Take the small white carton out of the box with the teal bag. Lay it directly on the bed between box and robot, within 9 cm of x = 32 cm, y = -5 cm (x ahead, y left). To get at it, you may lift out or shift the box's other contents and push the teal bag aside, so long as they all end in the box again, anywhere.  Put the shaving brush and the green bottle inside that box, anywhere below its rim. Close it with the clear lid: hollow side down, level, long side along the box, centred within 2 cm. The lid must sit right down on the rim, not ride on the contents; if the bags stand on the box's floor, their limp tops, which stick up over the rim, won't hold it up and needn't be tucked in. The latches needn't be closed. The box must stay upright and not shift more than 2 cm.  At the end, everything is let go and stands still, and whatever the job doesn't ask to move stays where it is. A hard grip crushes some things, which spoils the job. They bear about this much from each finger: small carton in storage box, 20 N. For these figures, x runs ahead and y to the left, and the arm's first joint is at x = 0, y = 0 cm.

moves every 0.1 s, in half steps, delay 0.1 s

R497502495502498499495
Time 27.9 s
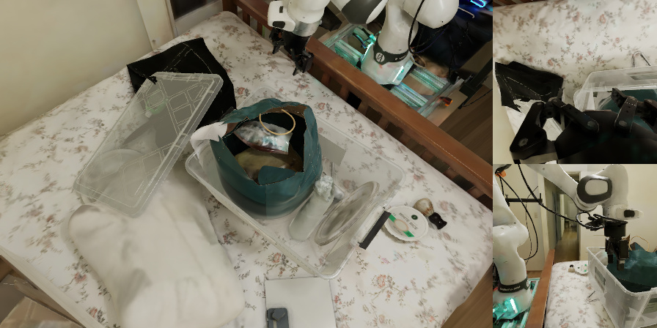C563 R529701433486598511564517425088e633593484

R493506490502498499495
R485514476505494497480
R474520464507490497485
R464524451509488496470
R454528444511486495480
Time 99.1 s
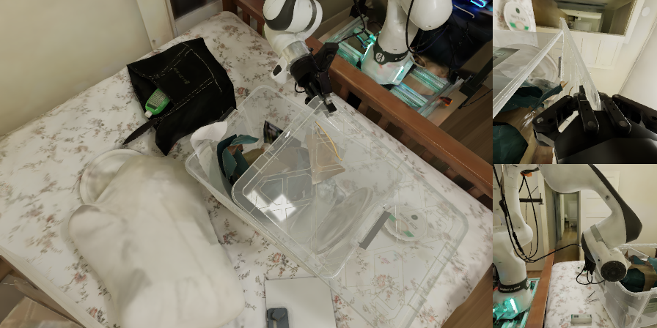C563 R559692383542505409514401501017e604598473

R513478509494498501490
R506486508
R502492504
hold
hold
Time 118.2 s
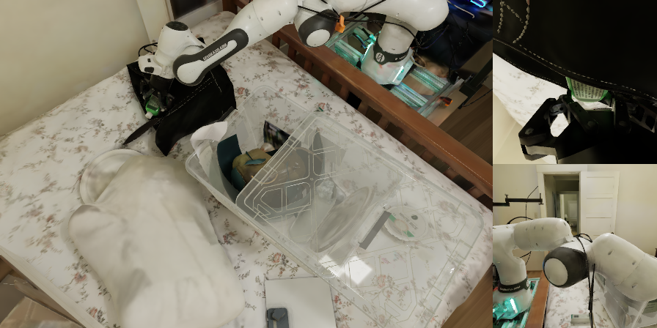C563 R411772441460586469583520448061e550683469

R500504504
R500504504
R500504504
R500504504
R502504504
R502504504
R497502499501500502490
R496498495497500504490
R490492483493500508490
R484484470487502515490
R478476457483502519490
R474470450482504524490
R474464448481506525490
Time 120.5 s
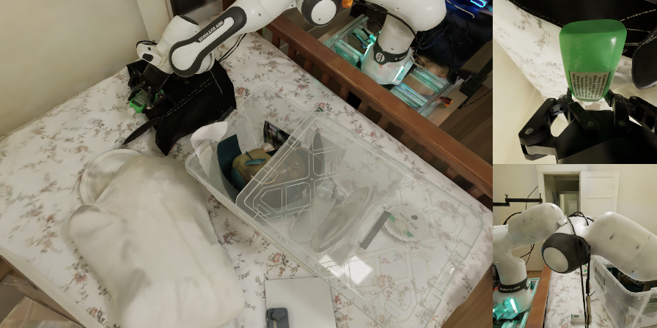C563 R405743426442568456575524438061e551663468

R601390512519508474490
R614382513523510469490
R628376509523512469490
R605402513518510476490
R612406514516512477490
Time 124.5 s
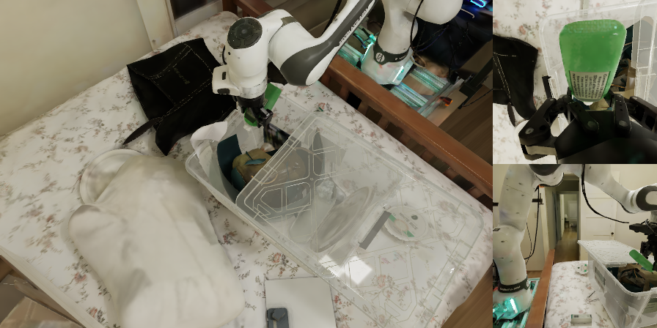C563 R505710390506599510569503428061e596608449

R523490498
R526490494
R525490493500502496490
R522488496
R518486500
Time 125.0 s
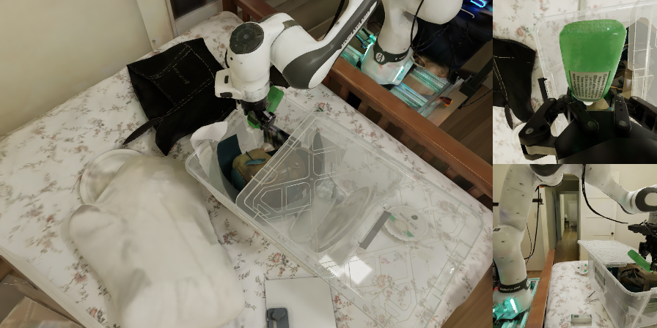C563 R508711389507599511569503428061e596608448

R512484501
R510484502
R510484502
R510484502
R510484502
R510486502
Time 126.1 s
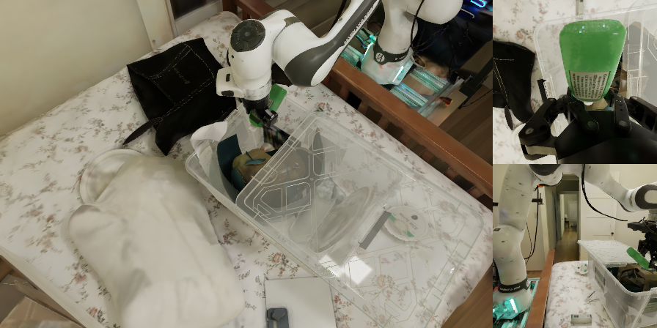C563 R509709389508599511569502427061e597607449

R504506503
R501504502
hold
hold
hold
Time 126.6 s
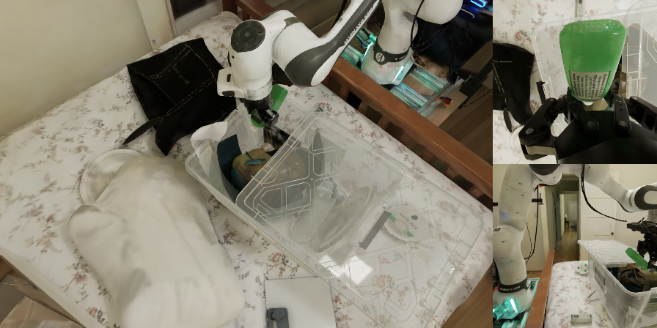C563 R510709389509599511568502427061e597607449

hold
hold
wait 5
R500512500
R500526500
R502554499
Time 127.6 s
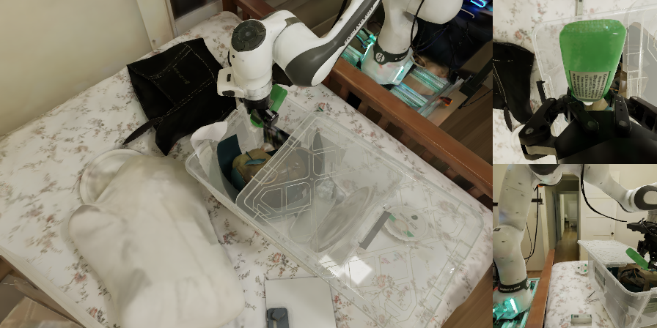C563 R510710389508599510568502427061e597607449

R501578497
R500578496
R497590495
R497594493
R497590493
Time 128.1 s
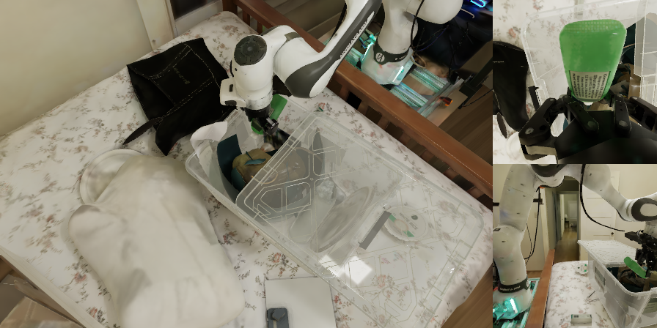C563 R510721389508599510568502427061e595609447

R498594490
R499598489
R499590489
R498596490
R498598490497496499490
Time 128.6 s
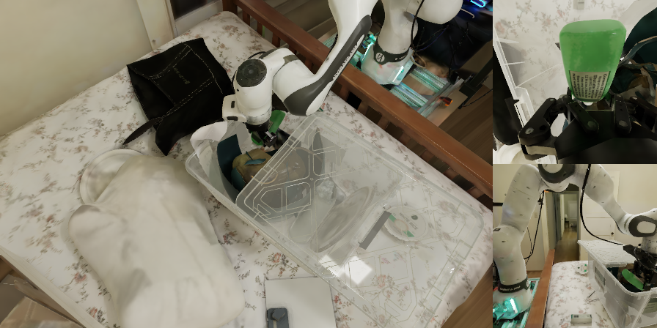C563 R511739389507599511568503426061e591614441

R497592493
R498596492
R499600494
R498588492
R499584494
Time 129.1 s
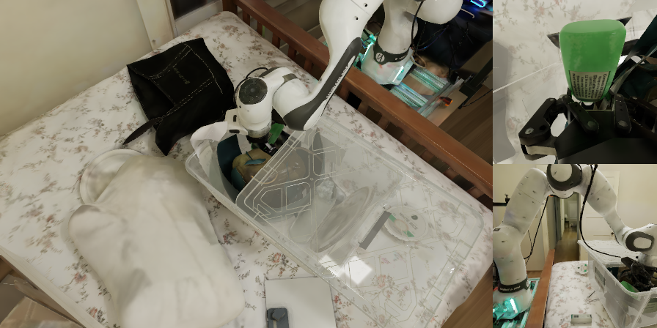C563 R511753389506599510568503427061e588620437

R499576494
R498562492
R497554493
R496548491
R495542489
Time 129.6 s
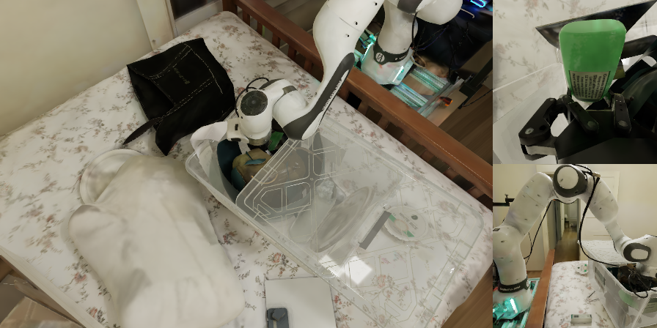C563 R512764390506599511568504427061e584625434

R497538488
R498538486
R499534483
R499534483
R499536483
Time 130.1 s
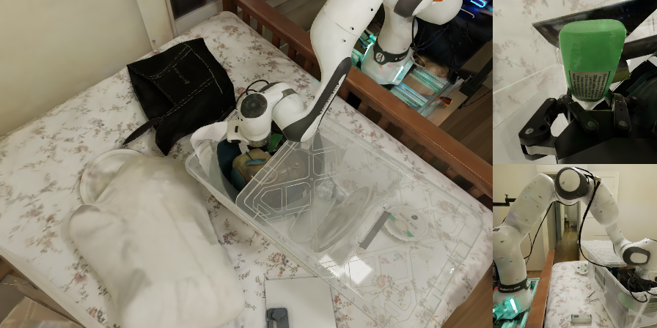C563 R512768390506599511568504427061e583627433

R499536483
R499532483
R499528483
R498522481496498497514
R498518481496498497514
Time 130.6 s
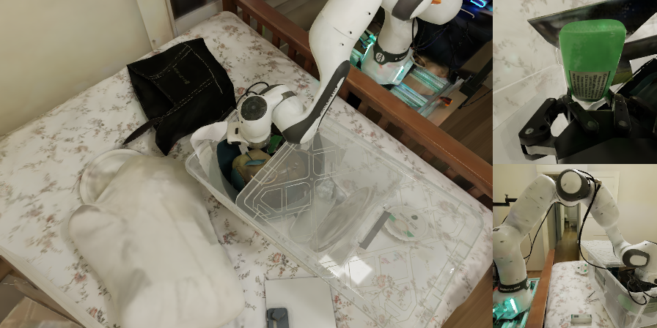C563 R512771391506599511568504427061e582628433

R499514483496498497514
R499512485496498497508
R500508487
R500504491
R500502496
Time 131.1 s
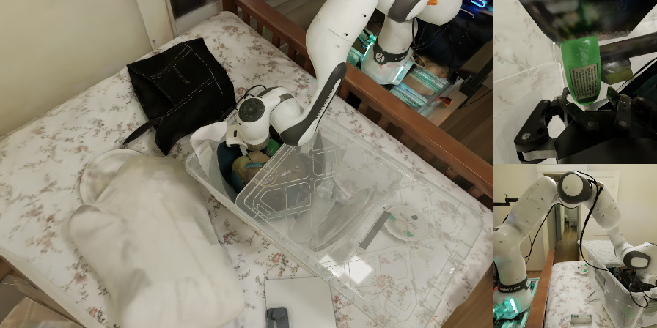C563 R511773388507599509569501428075e581630433

hold
hold
hold
hold
hold
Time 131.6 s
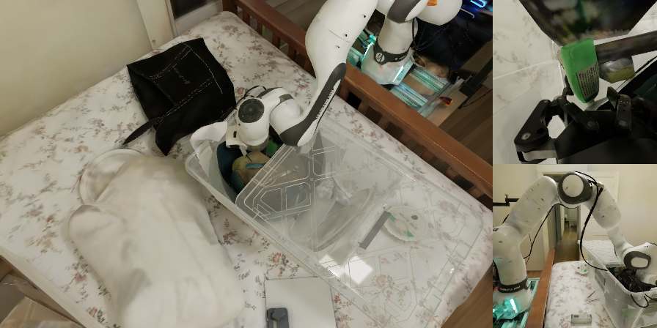C563 R511773388507599509569501428075e581630433

R504502503
R504502503
R504502503
R504502503
R504502503
R504502503
R504502503
R504486503
R502470504
R503430505
R504392509
R507352514502502499493
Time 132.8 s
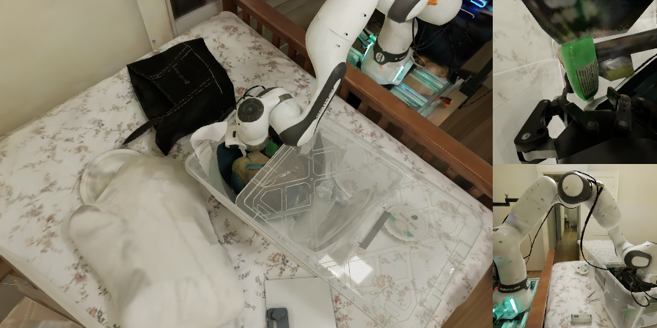C563 R510770387507599508569501428075e581629434

R510328522504502498493
R513320533506500499495
R513322542508500498500
R518330547511500499500
R519336546511498499500
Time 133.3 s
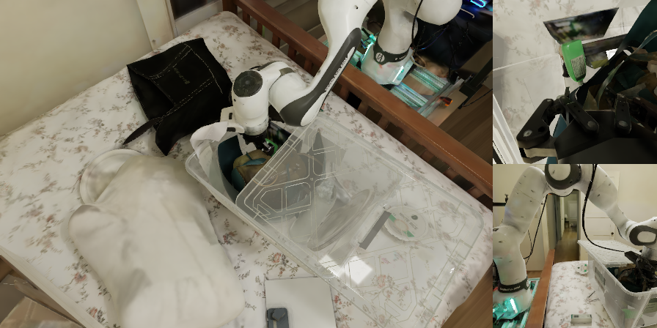C563 R509741383508600504569498428067e588617441

R538350529507490501500
R552364511504484500500
R576382489500472500500
R594394474497464499500
R595420471496464500500
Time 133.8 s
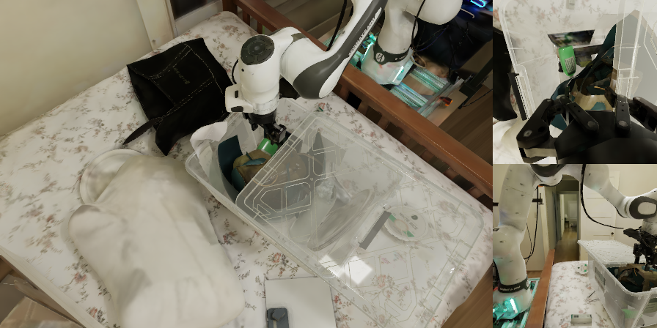C563 R515715378508600502576495435067e597607448

R591440477496466500500
R585458484497470499500
R582474486497470499506
R582484482496472497506
R584488476495472498505
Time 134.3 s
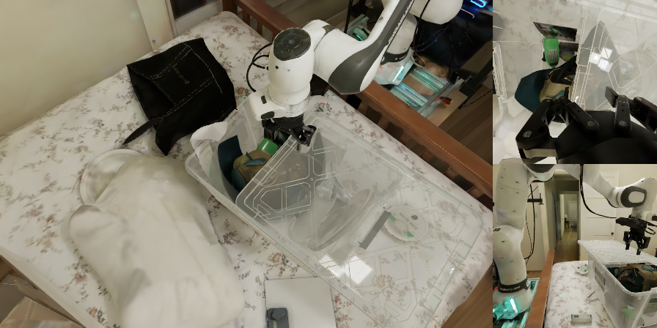C563 R531703364508600497589491454074e604603451

R563494493496480497500
R560498492497480499500
R559502485496480500500
R568504475493476499500
R557504484494482501500
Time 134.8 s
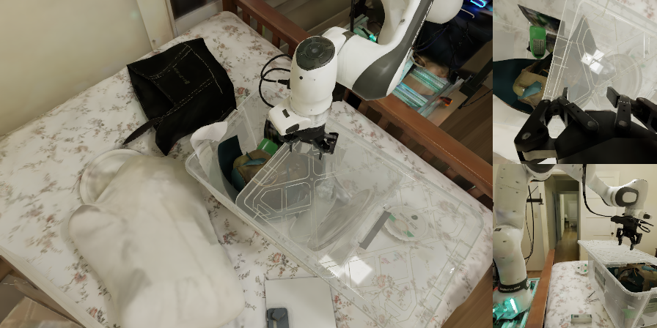C563 R542702356510599494594488467074e606603450

R558506482494482501500
R559506479494480501500
R563506470494476501500
R551506483496482502500
R552508478495480503500
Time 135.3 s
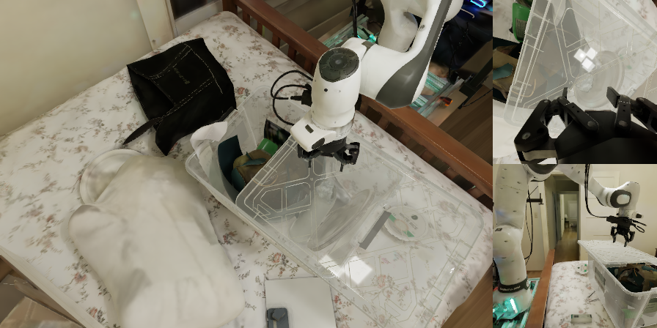C563 R555701345513599489597485482074e608603449

R551510472494480501500
R558512464491476500500
R545514474496482500500
R546514470496480502507
R547512463495478503507
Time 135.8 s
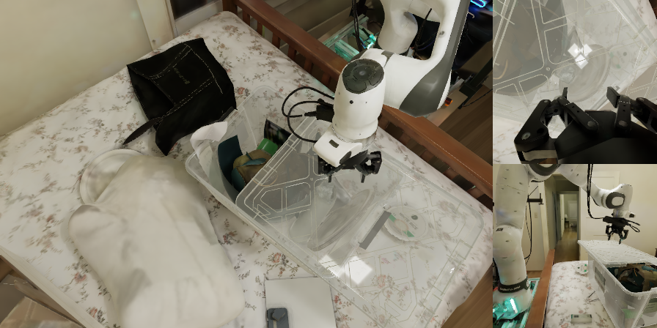C563 R565701337515598486599484495075e609603447

R553510453492476502505
R541510465494482501500
R542510463496480500500
R543510460494478501500
R550510450494476501500
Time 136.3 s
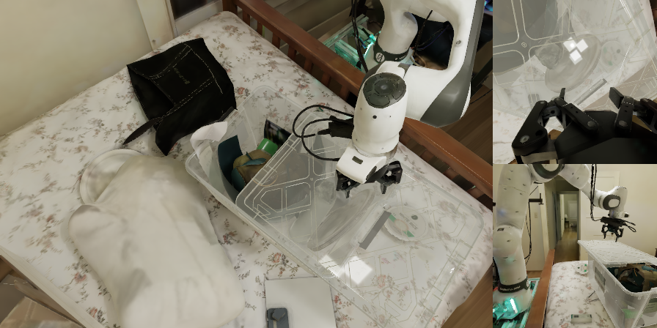C563 R576701326518597482598483510081e610605443

R539512462495480503500
R542512458495480503500
R545512455494478501500
R551512448494476501500
R539512460494480501500
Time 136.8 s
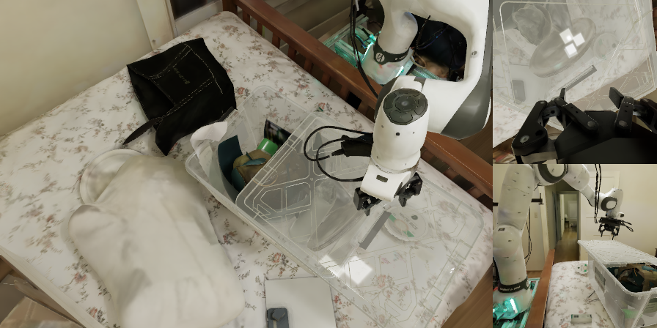C563 R586701317521596480596483523081e610607439

R539514455495480503500
R541514452495478503500
R552512445492476502500
R540512457495480503500
R541514455495480503507
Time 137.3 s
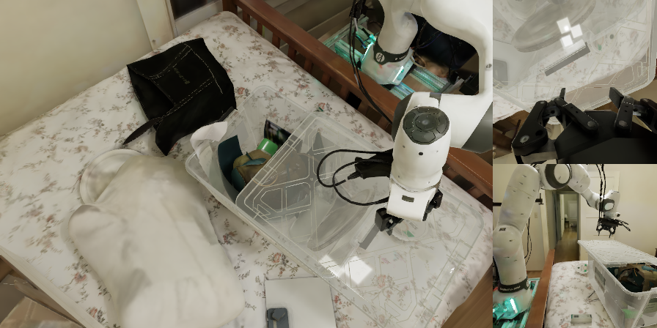C563 R597701306525594477592484537081e610611434

R543514451495478503507
R551514443493474503505
R539514455495480504500
R541516455495478504500
R541516452495476504500
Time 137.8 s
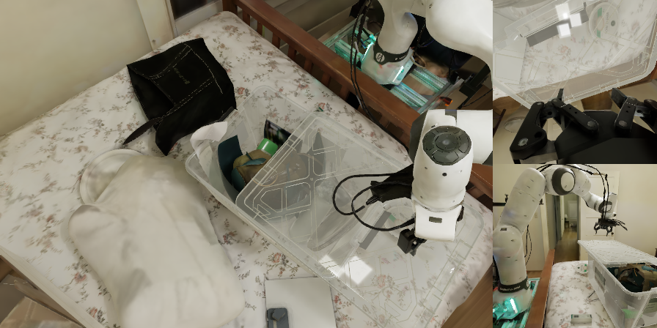C563 R608701296530592475586485549087e610616427

R547516445494474505500
R535518457496478506500
R537520456497476508500
R541520455497474508500
R550518446497472508500
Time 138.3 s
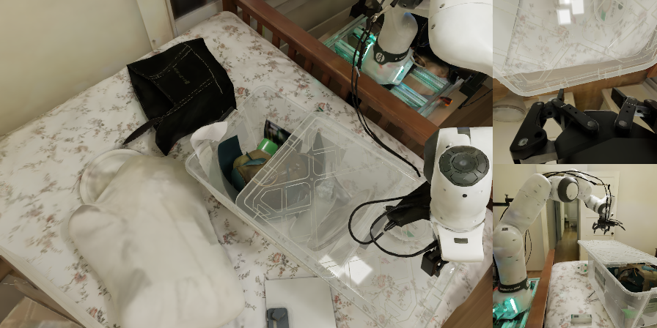C563 R618701285535590473579488560087e610623420

R538518458500478509500
R541524455498478510500
R543530451497476508500
R545532450495474509500
R538558458498480510500
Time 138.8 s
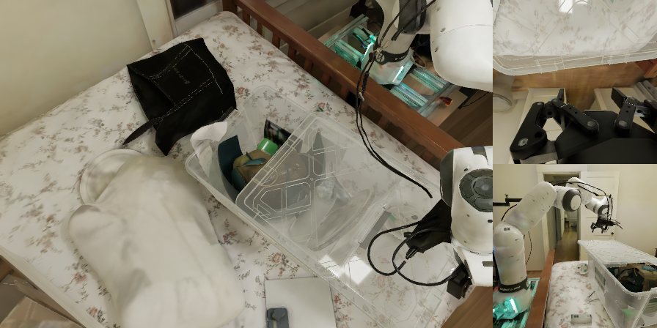C563 R628701276539588473570490571087e612633413

R528578469500484509500
R516580482502490510500
R509578491502492510500
R503568496503494512500
R504558498501496513500
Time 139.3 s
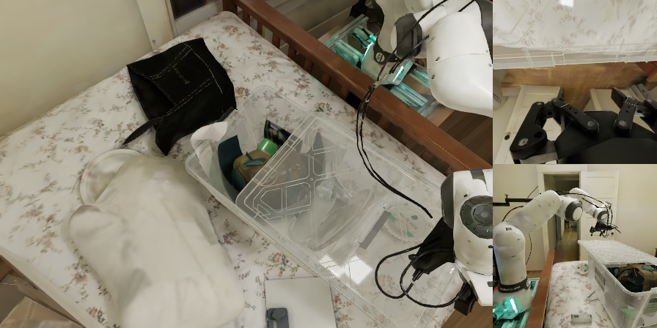C563 R634712270542587475565491575087e614644407

R502550499501496513500
R503546501501496513500
R501540502501496513500
R501538502499496512500
R501536502499496512500
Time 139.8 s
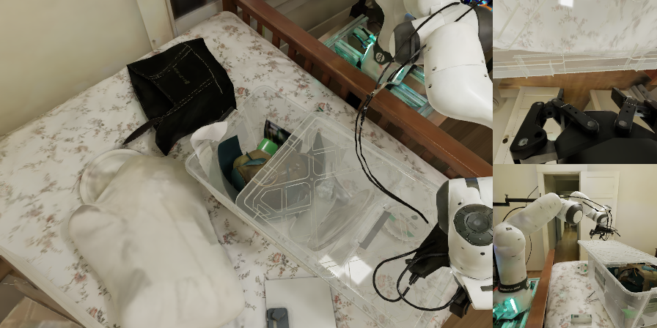C563 R635718270542587475565490575087e614647405

R502538504501496513500
R503538507501496513500
R502532508501496513500
R499526507501496513500
R498522510501496513500
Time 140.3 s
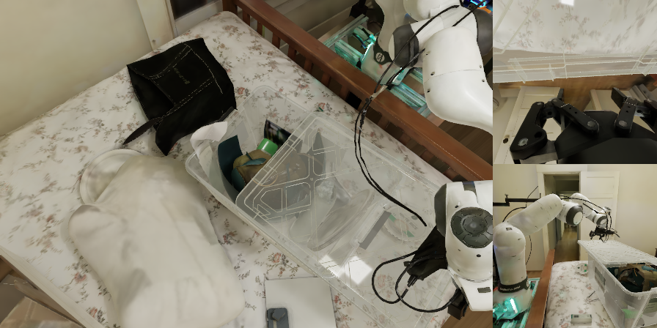C563 R635721269542587474565491575087e614649405

R498520510501494513500
R498520510501494513500
R498520510501496513500
R500518509502496510500
R500514509502498508500
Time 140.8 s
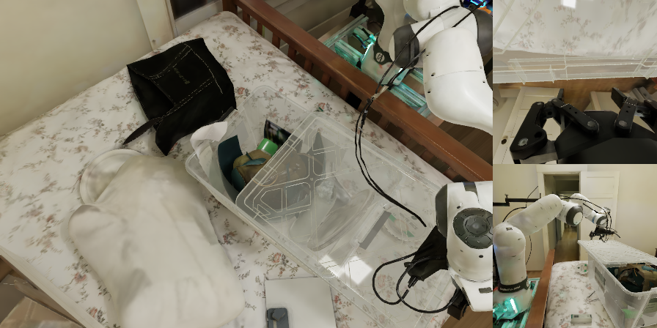C563 R635722269540588475564493576087e615649405

R496508506
R495504504
R494498505
R495496504
R497494504
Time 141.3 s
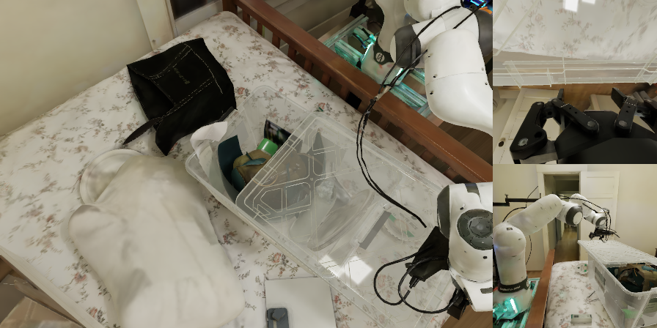C563 R635724270538589475564494577087e615649405

R500494504
R502494504
R502496504
hold
hold
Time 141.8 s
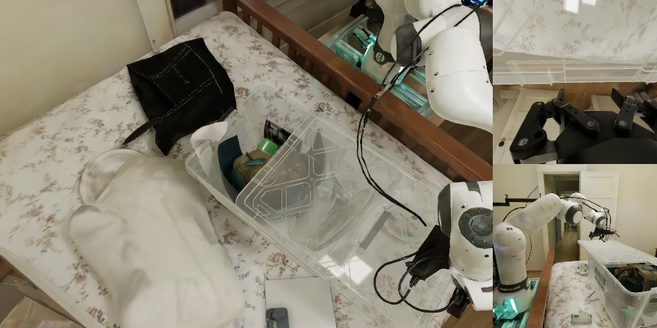C563 R635723270537589475564495577087e615648405

hold
hold
hold
hold
R498500501
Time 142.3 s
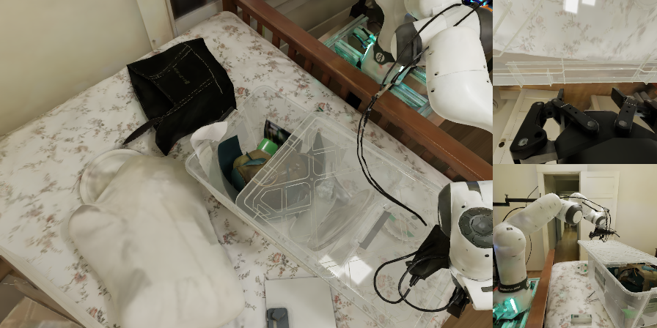C563 R635723270537589475564494577087e615647405

R495500504
R486500513
R476500520
R469500528
R467498533
R465498538501496497500
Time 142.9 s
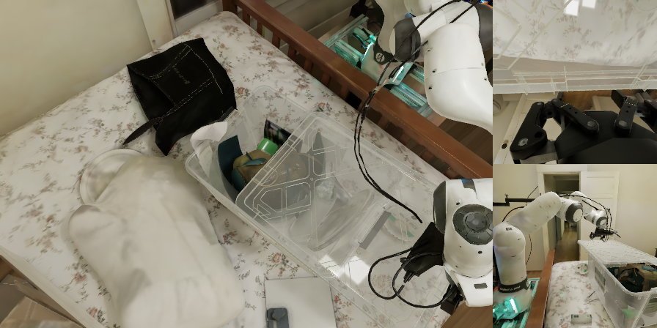C563 R630724273536590475566494575087e613644407

R464496546502494499500
R455498554505494502500
R445500561506494504500
R438502565507494506500
R433504569508494507500
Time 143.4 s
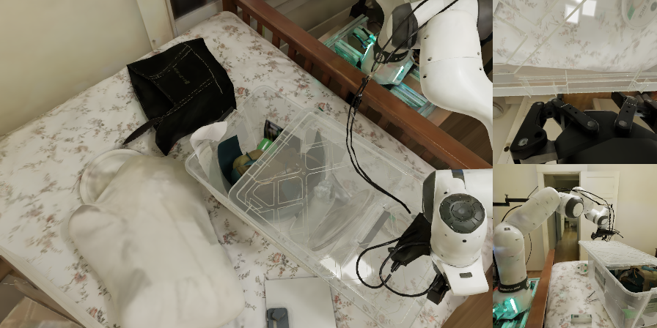C563 R624723278535591477566494575087e610639410

R431506570508494507500
R430506572509494509500
R428508573510494511500
R428508573511492510500
R428508573512492512500
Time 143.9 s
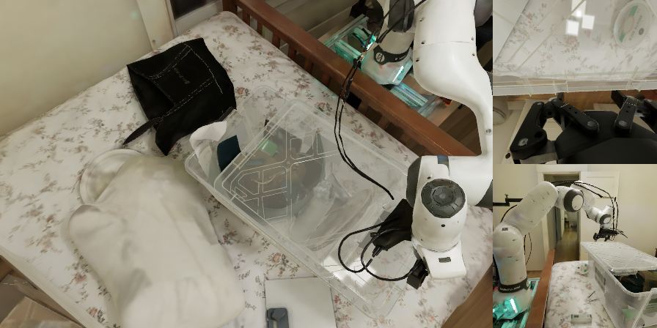C563 R612723287531593480566494575088e607631415

R427510576512492512500
R426512579512492512500
R426510579512492512500
R425510579514492511500
R426510579514492511500
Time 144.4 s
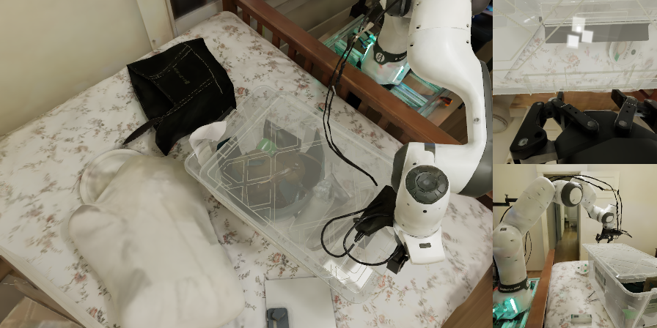C563 R602723296526595483567495574088e605627420

R446510563511492510500
R452510558511490508500
R457508553510490507500
R463508548510490507500
R462508546509492505500
